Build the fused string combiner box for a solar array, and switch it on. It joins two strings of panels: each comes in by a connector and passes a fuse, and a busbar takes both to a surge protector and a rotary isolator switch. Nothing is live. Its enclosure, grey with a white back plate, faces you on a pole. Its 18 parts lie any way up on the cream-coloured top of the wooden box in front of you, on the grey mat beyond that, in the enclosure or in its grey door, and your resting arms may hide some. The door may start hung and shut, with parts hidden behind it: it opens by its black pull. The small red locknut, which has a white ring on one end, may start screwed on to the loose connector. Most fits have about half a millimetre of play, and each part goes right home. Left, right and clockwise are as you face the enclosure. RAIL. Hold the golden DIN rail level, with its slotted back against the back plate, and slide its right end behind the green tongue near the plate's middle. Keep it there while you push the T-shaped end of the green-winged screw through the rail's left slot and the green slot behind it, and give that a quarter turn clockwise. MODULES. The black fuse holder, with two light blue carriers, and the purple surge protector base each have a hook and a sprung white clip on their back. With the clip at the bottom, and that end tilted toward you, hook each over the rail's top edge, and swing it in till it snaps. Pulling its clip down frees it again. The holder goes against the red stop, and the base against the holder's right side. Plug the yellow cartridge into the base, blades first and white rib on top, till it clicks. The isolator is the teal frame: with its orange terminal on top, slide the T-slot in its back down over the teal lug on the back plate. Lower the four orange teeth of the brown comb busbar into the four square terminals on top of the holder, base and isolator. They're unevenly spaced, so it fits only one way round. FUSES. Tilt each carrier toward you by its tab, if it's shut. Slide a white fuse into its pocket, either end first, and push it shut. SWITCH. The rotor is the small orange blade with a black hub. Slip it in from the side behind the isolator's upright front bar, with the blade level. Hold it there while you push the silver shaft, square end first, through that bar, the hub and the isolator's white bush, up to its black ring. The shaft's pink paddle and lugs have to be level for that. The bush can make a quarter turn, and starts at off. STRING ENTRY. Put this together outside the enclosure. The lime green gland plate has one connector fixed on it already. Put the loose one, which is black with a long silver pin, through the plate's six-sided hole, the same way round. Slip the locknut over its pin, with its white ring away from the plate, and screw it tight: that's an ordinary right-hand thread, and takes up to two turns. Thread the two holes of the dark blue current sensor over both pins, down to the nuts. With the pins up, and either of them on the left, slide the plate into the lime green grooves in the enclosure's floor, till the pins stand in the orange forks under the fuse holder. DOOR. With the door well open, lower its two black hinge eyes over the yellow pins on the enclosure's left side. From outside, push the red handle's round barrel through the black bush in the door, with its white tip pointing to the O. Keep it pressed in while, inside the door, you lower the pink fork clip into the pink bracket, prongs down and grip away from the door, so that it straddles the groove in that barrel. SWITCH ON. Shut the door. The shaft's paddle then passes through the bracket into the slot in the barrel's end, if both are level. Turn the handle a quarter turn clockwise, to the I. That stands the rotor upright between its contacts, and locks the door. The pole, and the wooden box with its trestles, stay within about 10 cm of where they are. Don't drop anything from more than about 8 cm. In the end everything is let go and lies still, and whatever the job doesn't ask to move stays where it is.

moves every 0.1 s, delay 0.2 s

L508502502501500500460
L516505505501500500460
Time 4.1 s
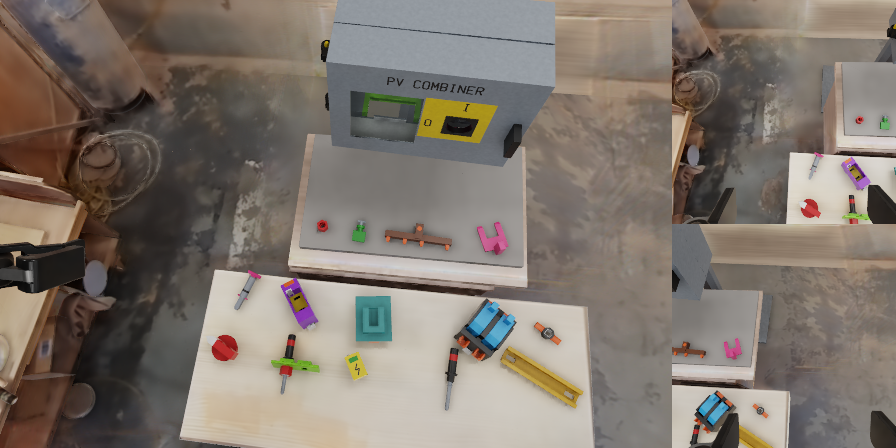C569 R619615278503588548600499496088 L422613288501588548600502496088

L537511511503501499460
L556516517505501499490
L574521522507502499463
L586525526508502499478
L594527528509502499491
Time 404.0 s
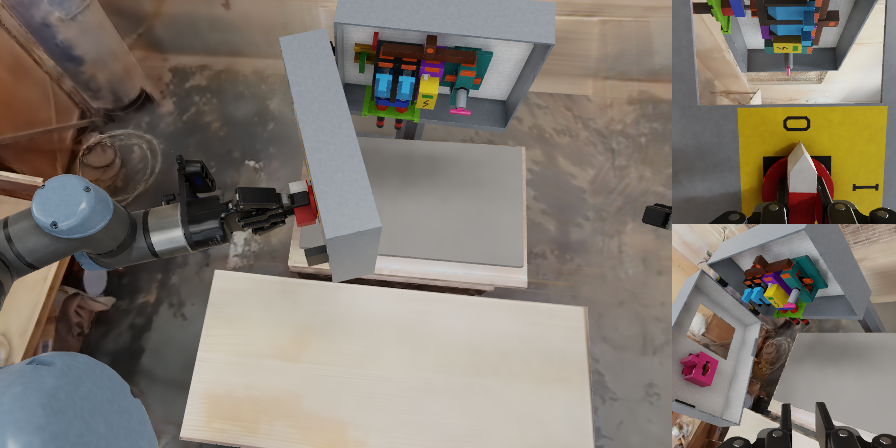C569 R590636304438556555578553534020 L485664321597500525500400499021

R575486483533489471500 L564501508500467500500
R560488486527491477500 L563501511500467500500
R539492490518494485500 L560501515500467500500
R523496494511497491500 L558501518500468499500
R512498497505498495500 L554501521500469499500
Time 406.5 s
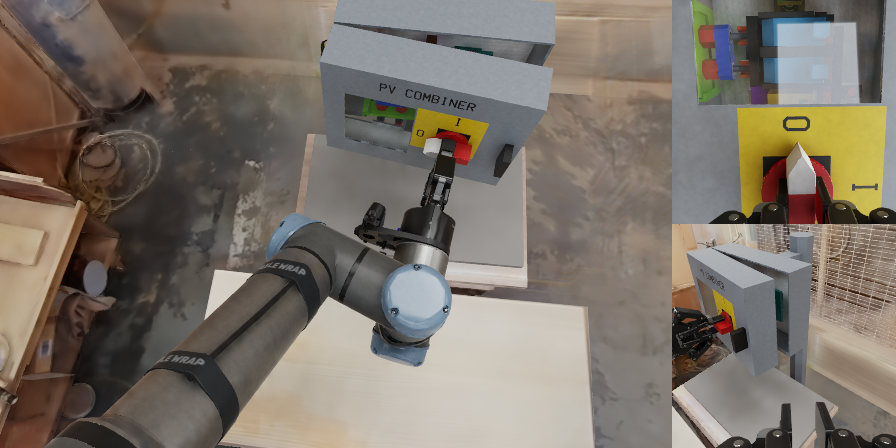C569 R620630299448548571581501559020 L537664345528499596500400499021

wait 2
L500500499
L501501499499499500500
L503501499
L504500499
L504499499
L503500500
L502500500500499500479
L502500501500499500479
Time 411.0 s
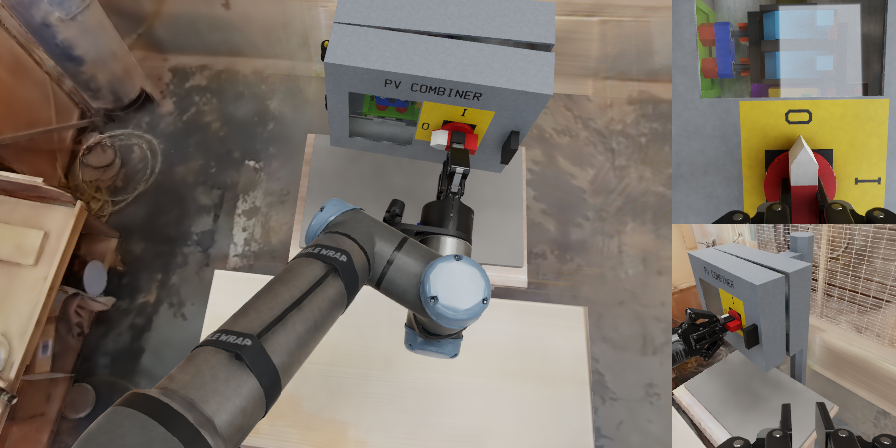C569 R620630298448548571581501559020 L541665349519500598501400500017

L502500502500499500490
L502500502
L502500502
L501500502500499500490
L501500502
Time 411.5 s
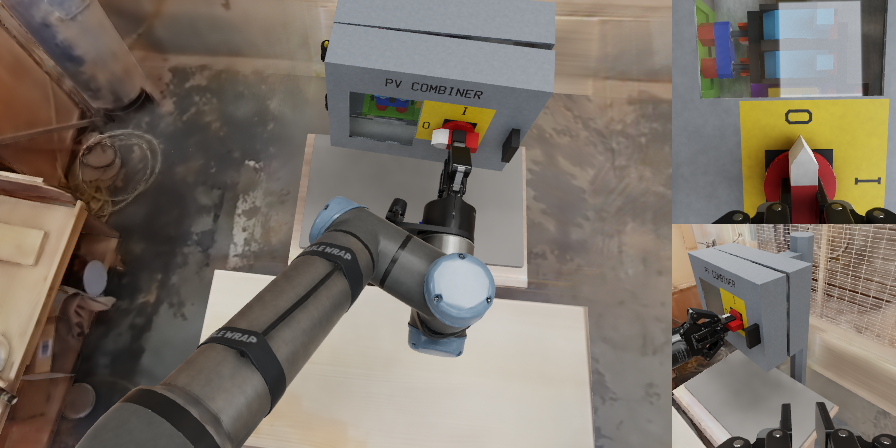C569 R620630298448548571581501559020 L541665349518500598501400500017

L501500502
L501500502500498500490
L502500502
L501500502
L501500502
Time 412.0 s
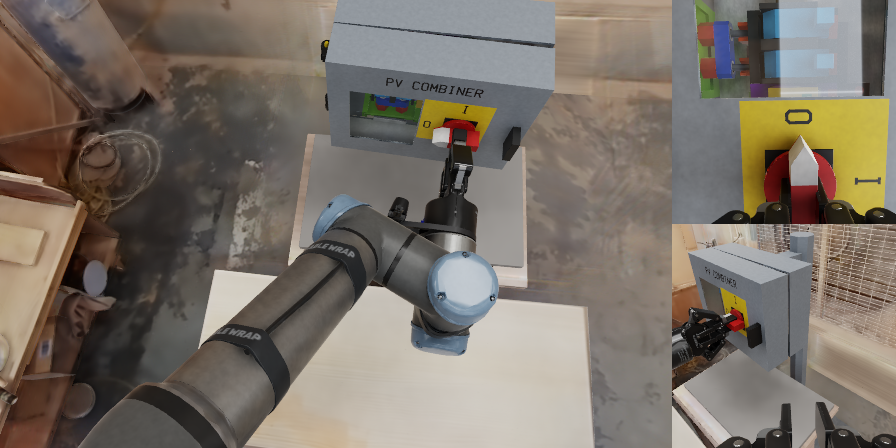C569 R620630298448548571581501559020 L542665350517500599501400500017

L501500502
L501500502
L501500502500499500490
L501500502
L501500502
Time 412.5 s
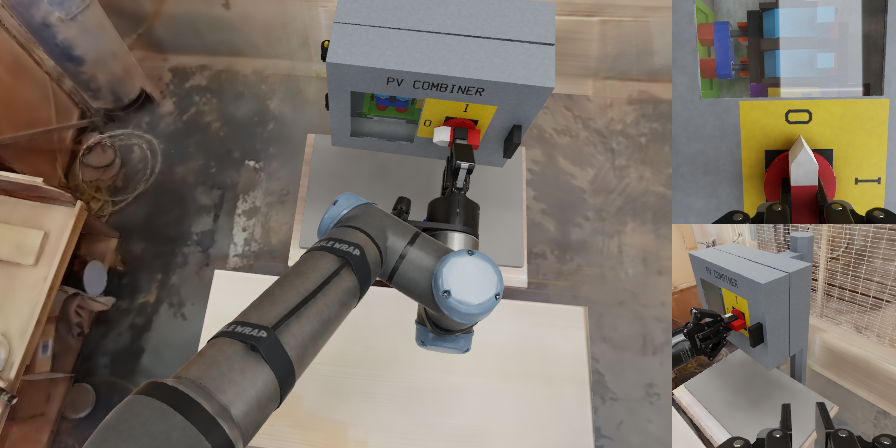C569 R620630298448548571581501559020 L542665350515500599501400500017

hold
L501500502500499500490
L500500500
hold
L499500499
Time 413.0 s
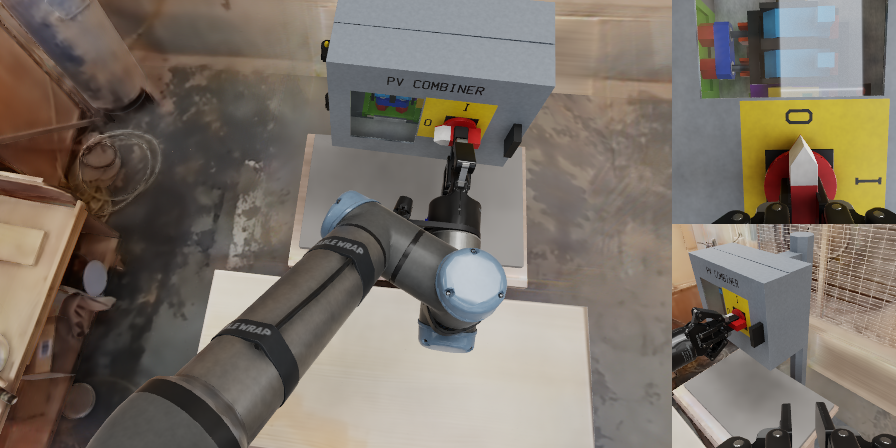C569 R620630298448548571581501559020 L542665351514500599501400500017

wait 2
L500500499501501504490
L500500499501501508490
L500500499502501516490
L500500499503501522490
L500499499505500529490
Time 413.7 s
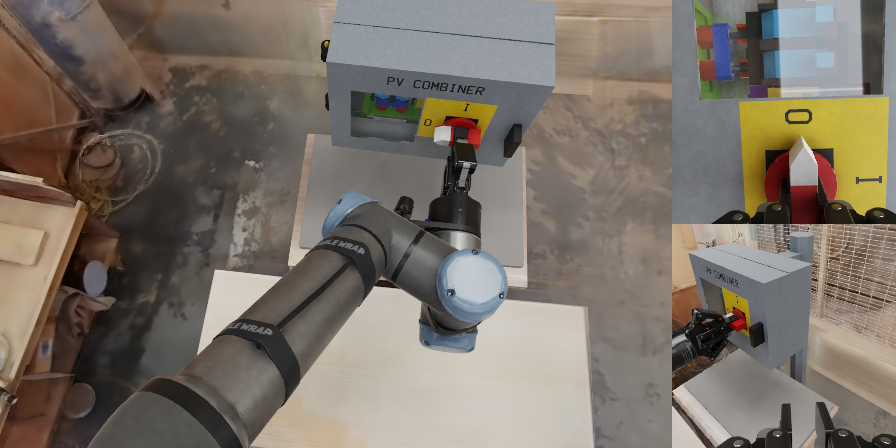C569 R620630298448548571581501559020 L542665351514500599504400500017

L500499499506500534490
L500499499507500538490
L500499499507500541490
L500500499507500543490
L500500500507500544490
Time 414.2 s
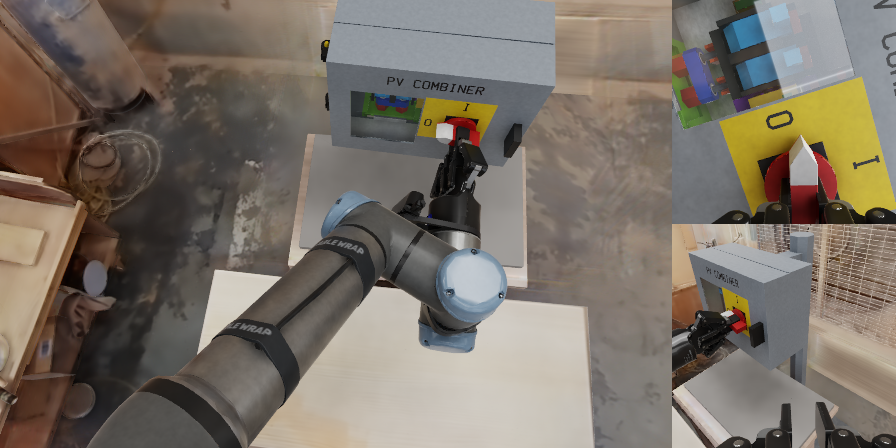C569 R620630298448548571581501559020 L542665351514500599537407495017

L500500500507500545490
L500500500507500545490
L500500500507500546490
L500500500507501545490
L500500500508501545490
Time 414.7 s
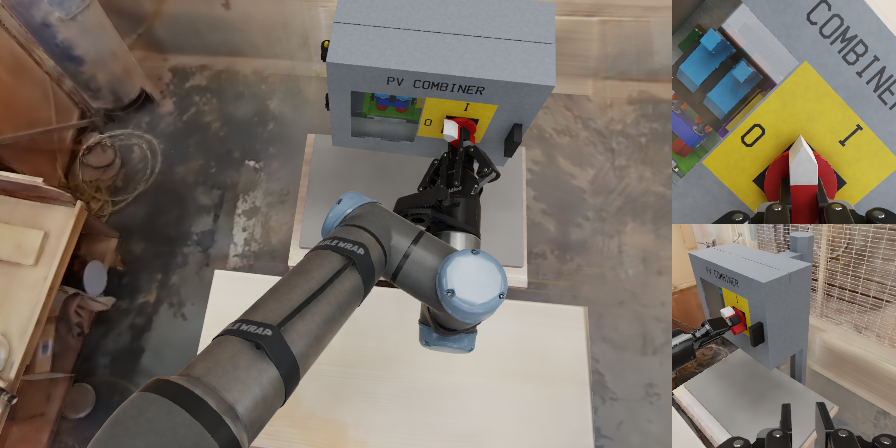C569 R620630298448548571581501559020 L542665350514500599572431490017

L500500500508501545490
L500499500507501543490
L500499500507500541490
L500499499506500537490
L500499499505500533490
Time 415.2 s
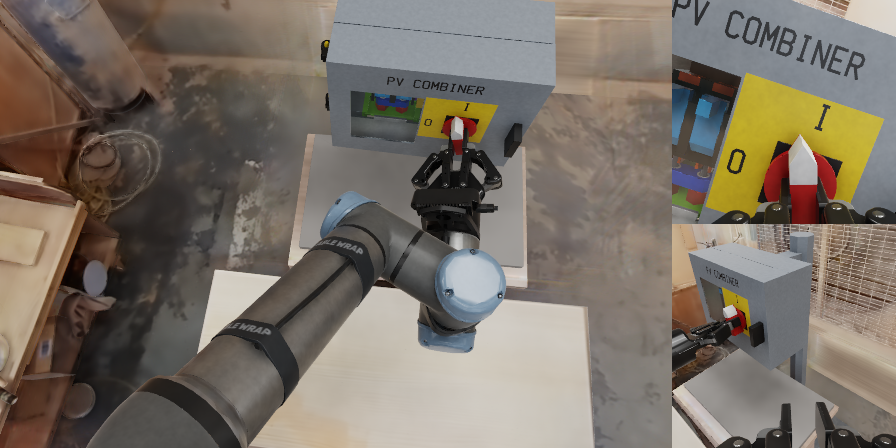C569 R620630298448548571581501559020 L542665351514500599595472486017

L500499499505500527490
L501499499504500523490
L501499500503500518490
L501499500503500515490
L501499500502501510490
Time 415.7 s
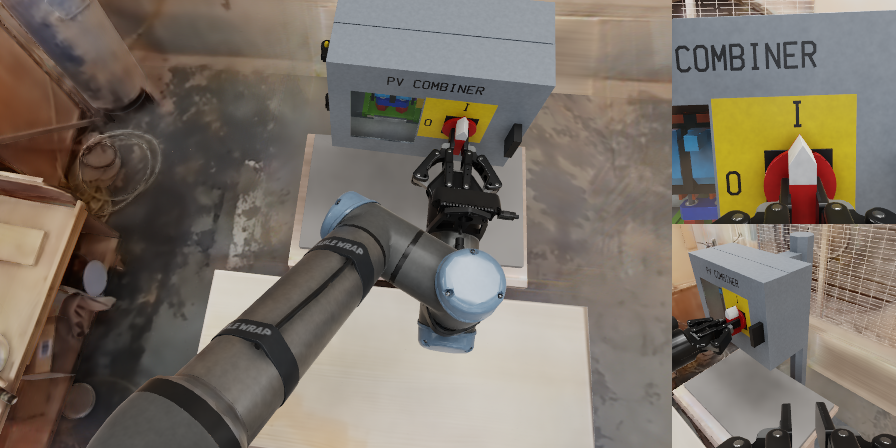C569 R620630298448548571581501559020 L542665351514501599599505486017

L501499500501501507490
L501499500501501504490
hold
L501499499499500495490
L501499499498500488490
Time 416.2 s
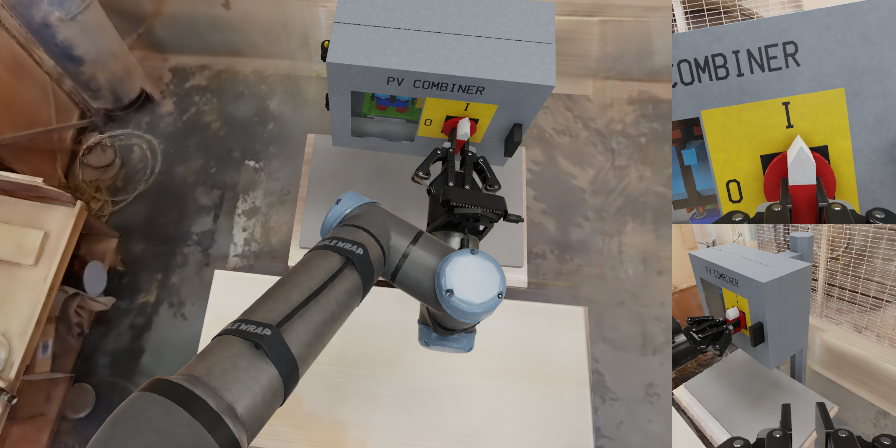C569 R620630298448548571581501559020 L542665351514500599598516486017

L500499499498500488490
L500499499499500491490
L500499500499500494523
L501499500500500497523
L500499499500500498523
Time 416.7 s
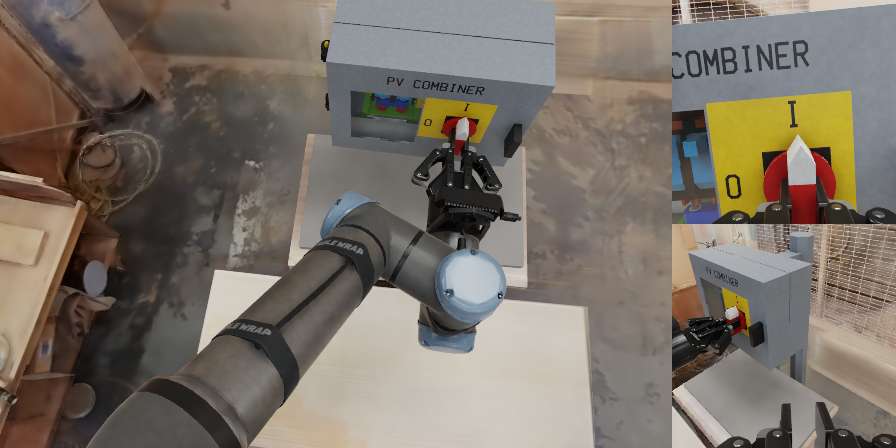C569 R620630298448548571581501559020 L542665351514501599599507486017

L500499499500500499523
L500499496500500500519
L499500493
L497500483
L495500474
